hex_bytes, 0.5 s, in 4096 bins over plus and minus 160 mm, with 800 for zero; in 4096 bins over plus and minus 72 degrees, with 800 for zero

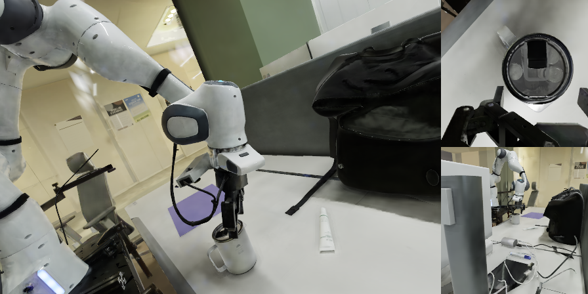R -82 307 499, -27 96 8, 25 -1 97, 88. Camera 415, -9 21 97, 92 38 0

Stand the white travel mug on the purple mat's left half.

8DB7F2913800800800002
